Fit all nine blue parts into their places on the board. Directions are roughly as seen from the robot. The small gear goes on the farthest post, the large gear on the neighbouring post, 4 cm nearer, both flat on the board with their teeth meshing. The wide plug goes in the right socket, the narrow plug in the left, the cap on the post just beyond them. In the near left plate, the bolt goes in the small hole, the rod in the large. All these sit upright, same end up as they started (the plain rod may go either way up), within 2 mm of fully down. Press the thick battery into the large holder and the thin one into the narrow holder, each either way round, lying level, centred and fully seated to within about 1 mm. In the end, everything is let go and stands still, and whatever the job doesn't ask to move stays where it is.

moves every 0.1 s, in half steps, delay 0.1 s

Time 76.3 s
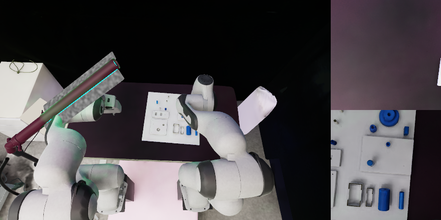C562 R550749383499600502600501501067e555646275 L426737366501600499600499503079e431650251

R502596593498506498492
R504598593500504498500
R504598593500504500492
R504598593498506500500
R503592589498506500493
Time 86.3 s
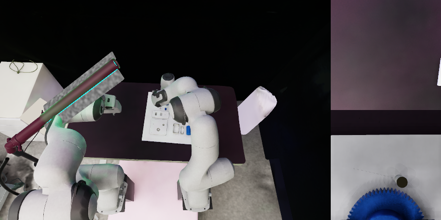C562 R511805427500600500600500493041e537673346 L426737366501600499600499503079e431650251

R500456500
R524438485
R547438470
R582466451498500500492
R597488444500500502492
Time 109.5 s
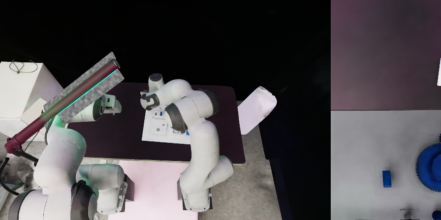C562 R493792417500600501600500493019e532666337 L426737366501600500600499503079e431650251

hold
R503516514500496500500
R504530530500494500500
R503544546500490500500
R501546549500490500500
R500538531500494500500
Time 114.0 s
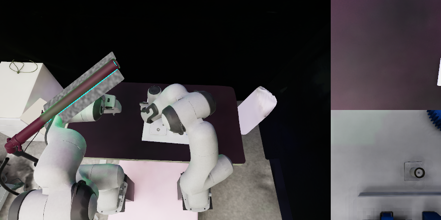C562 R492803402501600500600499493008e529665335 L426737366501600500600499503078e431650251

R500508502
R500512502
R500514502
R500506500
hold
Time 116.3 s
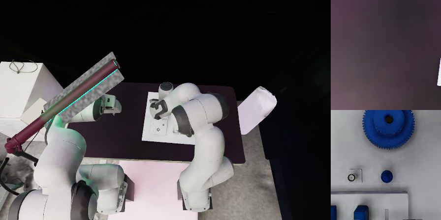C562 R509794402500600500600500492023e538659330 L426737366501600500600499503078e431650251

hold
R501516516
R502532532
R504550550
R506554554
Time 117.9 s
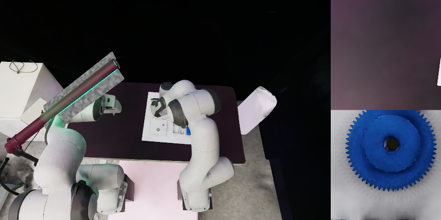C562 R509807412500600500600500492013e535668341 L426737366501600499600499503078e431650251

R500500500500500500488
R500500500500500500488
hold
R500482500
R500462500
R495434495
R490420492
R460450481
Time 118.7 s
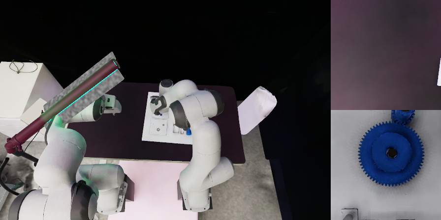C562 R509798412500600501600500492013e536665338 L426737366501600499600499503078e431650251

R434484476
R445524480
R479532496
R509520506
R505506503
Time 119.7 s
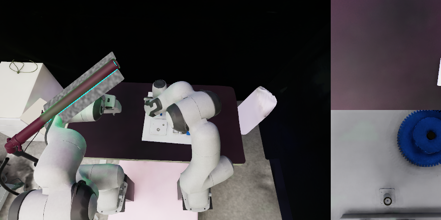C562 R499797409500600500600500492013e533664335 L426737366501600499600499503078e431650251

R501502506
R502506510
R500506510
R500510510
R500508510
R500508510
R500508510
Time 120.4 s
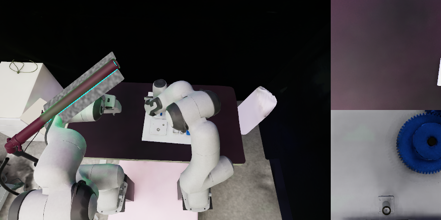C562 R500799411500600500600500492013e533665337 L426737366501600499600499503078e431650251

R498510511
R500514510
R500516508
R499514504
R498510502
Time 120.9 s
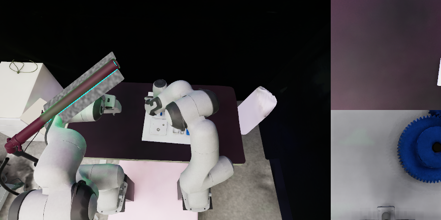C562 R500801412500600500600500492013e533667339 L426737366501600499600499503078e431650251

R498508502
R498506502
R498504502
hold
R500504500
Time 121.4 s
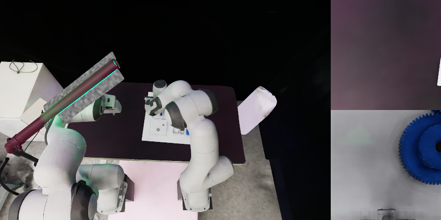C562 R500803412500600500600500492013e532668340 L426737366501600499600499503078e431650251

R500504500
R500508500
R500512500
R500510500
R500504500
R500500500
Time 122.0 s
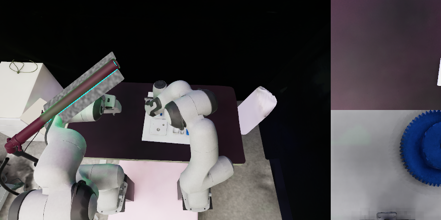C562 R500804412500600500600500492013e532669341 L426737366501600499600499503078e431650251

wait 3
R500500500500500500514
R500500500500500500509
R500498500500500500509
R500494500
R500470500
R500448498
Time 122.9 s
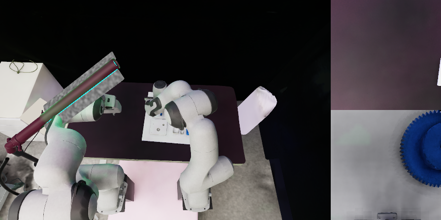C562 R499803413500600500600500492021e533668340 L426737366501600499600499503078e431650251

R531432490
R559438480
R603468472
R622490468
R630504465
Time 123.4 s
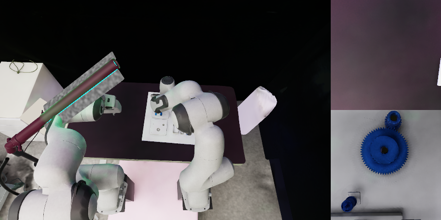C562 R514791409500600500600500492021e540659331 L426737366501600499600499503078e431650251

R628500465
R616496467
R610496470
R579498478
R554498483
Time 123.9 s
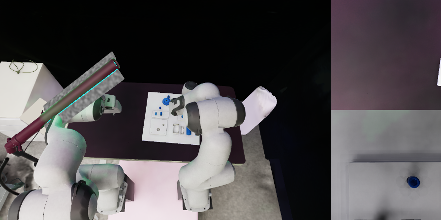C562 R545792402500600500600500492021e550655326 L426737366501600499600499503078e431650251

R517498493
R505500495
hold
hold
R501512514
R504528530
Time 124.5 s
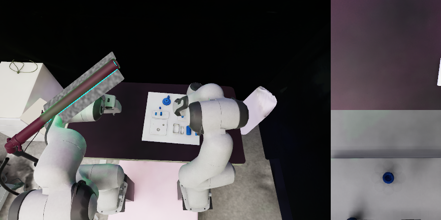C562 R550792401500600500600500492021e552655327 L426737366501600499600499503078e431650251

R505544546
R508550549
R504540532
R501532514
R500516500
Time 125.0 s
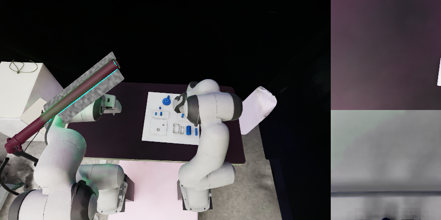C562 R551802410500600500600500492021e552662337 L426737366501600499600499503078e431650251

R498504500
hold
hold
R500498500500500500479
R500498500500500500479
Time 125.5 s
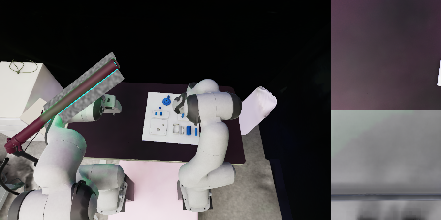C562 R551803410500600500600500492016e552663339 L426737366501600499600499503078e431650251

R500498500500500500489
R500500498500500500489
R500500498500500500489
hold
R500494500
R500488500
R500484500
R502484498
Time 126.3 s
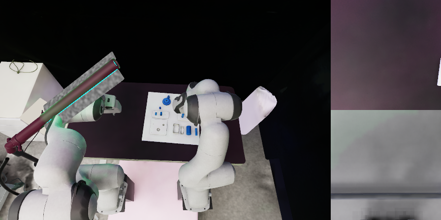C562 R551802410500600501600500492011e552662337 L426737366501600499600499503078e431650251

R502480498
R502476500
R490452492
R479434484
R436448453
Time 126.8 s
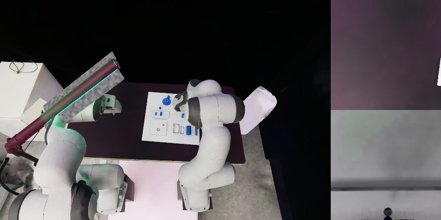C562 R550793409500600501600500492011e551658332 L426737366501600499600499503078e431650251

R403478431
R384508419
R392504425
R398498428
R394498427
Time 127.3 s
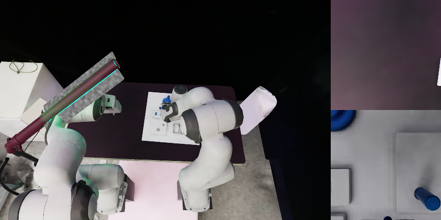C562 R525789392500600500600500492011e545652320 L426737366501600499600499503078e431650251

R403514433
R418528443
R460542473
R487550494
R506532509
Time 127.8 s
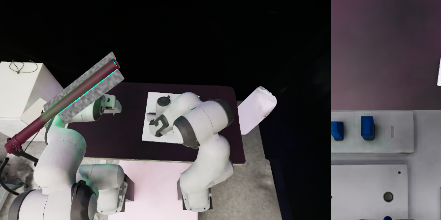C562 R505794378500600500600500492011e539652318 L426737366501600499600499503078e431650251

R501512506
R496496501
hold
hold
hold
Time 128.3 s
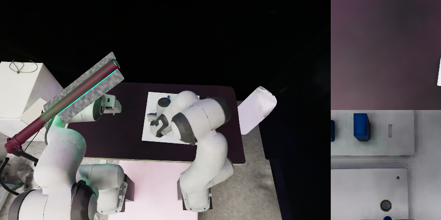C562 R506797379500600500600500492011e538654322 L426737366501600499600499503078e431650251

hold
R501504506
R500508510
R498510513
R498512509
R501512504
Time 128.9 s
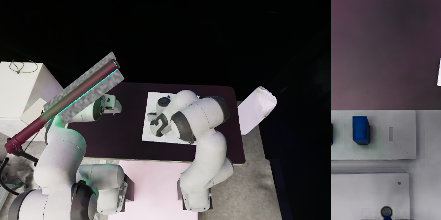C562 R506798380500600500600500492011e537655323 L426737366501600499600499503078e431650251

R500512502
R500510502
R498508502
R498506502
R498506502
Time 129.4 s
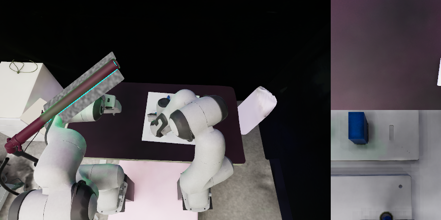C562 R506801380500600500600500492011e536656326 L426737366501600499600499503078e431650251

R500504502
hold
hold
R498502500
R498508500
R500514500
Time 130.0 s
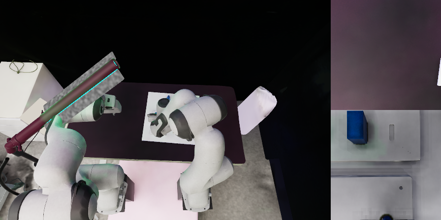C562 R506802381500600500600500492011e536657326 L426737366501600499600499503078e431650251

R500514502
R500506500
hold
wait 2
R500500500500500500514
R500500500500500500509
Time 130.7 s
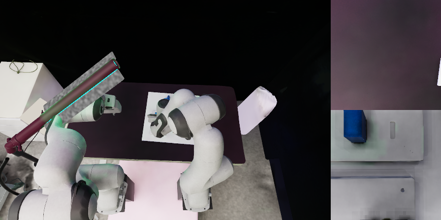C562 R506803381500600501600500492012e535658328 L426737366501600499600499503078e431650251

R500498500500500500509
R500494500
R500470500
R500450500
R523426502
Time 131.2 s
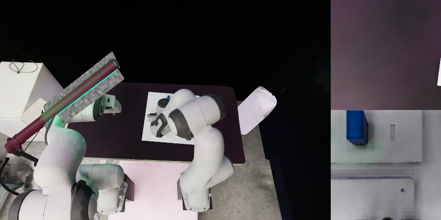C562 R506801381500600501600500492020e536657326 L426737366501600499600499503078e431650251

R547420503
R590446511498500500505
R611474513498500500505
R615496514500500502508
R603494515500498502505
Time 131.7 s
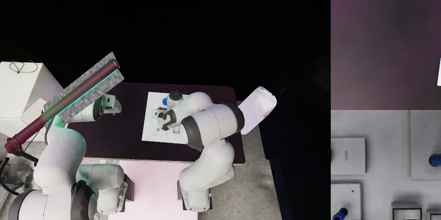C562 R524788384501600500600499492023e546649314 L426737366501600499600499503078e431650251

R569490507500498502505
R548492505
R518496500
R506496499
R497496496
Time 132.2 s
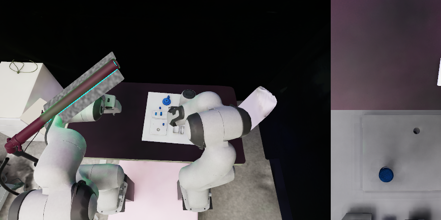C562 R538787386500600500600500492026e550649313 L426737366501600499600499503078e431650251

R500496498
hold
hold
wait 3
R501516516
R503534534
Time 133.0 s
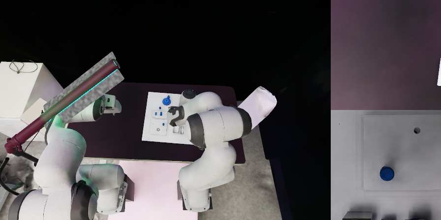C562 R538787386500600500600500493026e550649314 L426737366501600499600499503078e431650251

R504552552
R505556558
R503544538
R500536518
R498520502
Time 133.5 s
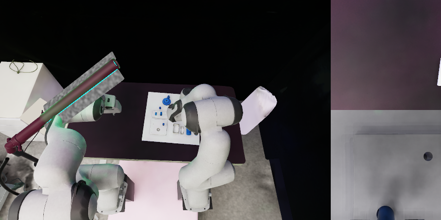C562 R539798396500600500600500493026e548656328 L426737366501600499600499503078e431650251

R498508502
hold
hold
R500500500500500500474
R500500500500500500474
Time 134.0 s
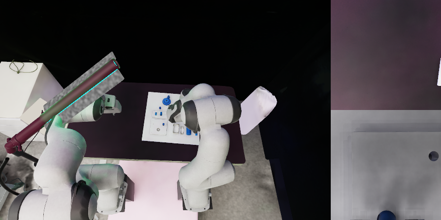C562 R539800396500600500600501493021e548657330 L426737366501600499600499503078e431650251

R500500500500500500485
R500500500500500498485
R500500500500500500485
hold
R500494500
R500488500
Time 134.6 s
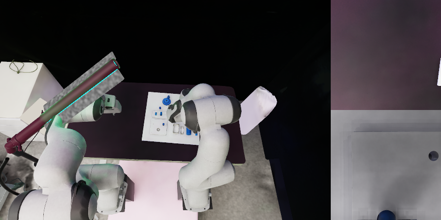C562 R539800396500600500600500493015e548657330 L426737366501600499600499503078e431650251

R500484500
R502482498
R502478498
R502472498
R477466484
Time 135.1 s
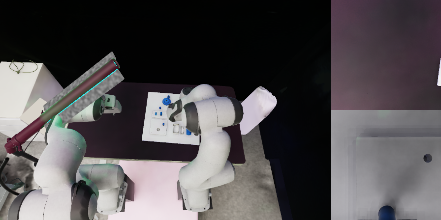C562 R539795396499600500600501493015e548655326 L426737366501600499600499503078e431650251

R453464468
R412478444
R393494433
R384504429
R387502432
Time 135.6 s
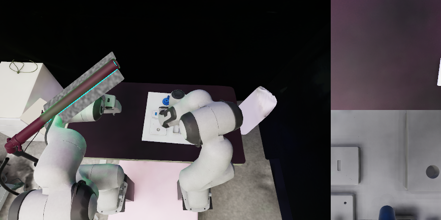C562 R520790385499600500600501493015e544651317 L426737366501600499600499503078e431650251

R398498434
R402500437
R439518461
R473534485
R501530504
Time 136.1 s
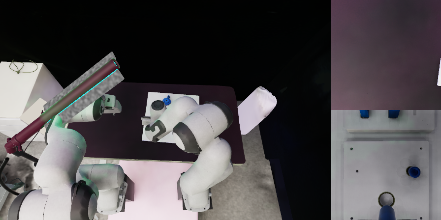C562 R497792370499600500600501493015e538650314 L426737366501600499600499503078e431650251

R499510504
R498492500
R500496498
hold
hold
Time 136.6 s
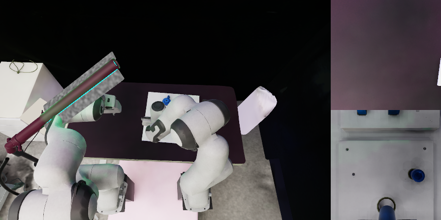C562 R497795371500600500600501493015e536652317 L426737366501600499600499503078e431650251

hold
R500504502
R499508506
R500512508
R499514506
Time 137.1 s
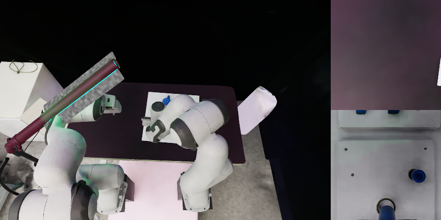C562 R497796372499600500600501493015e536653318 L426737366501600499600499503078e431650251

R500512502
R498510500
R498506502
R500504502
hold
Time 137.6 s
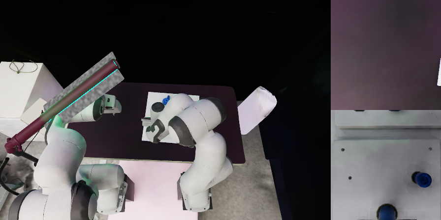C562 R497798372500600500600501493015e534654320 L426737366501600499600499503078e431650251

R500502500
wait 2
R500506502
R500512502
R498514500
R500508500
R500500500
hold
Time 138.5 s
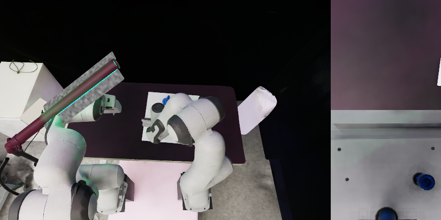C562 R497800372499600501600501493015e534655322 L426737366501600499600499503078e431650251

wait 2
R500500500500500500514
R500500500500500500509
R500498500500500500509
R500496500
R500472500
R500450500
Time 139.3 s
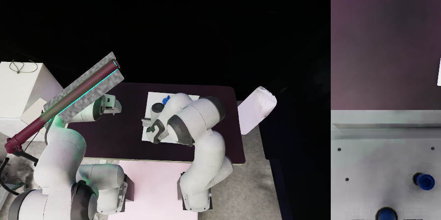C562 R497799372500600501600501493024e534654321 L426737366501600499600499503078e431650251

R518438497500518500505
R538444495498538500505
R558472493500556500513
R566490493500568500510
R569504491500572500515
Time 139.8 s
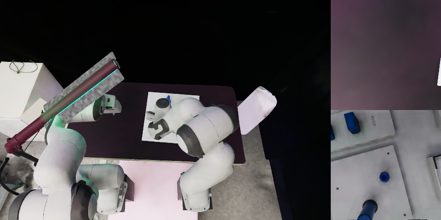C562 R505788372500600500592500461033e542648309 L426737366501600499600499503078e431650251

R568502495500572502509
R566496495500570502515
R568498493500570500509
R568500493502572500515
R568498495502572500509
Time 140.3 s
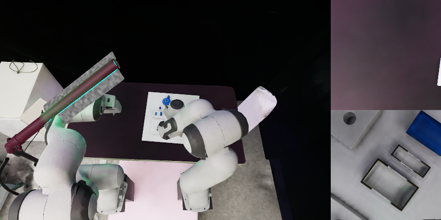C562 R523788370500600500547500412054e547647306 L426737366501600499600499503078e431650251

R562498494500564500513
R558498495500560500508
R542498496500544500509
R530500496502528500500
R510498498500514500500
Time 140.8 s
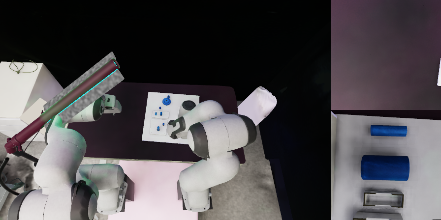C562 R538788369500600500496500400068e551646304 L426737366501600500600499503078e431650251

hold
hold
hold
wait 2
R516518499
R535536501500498500500
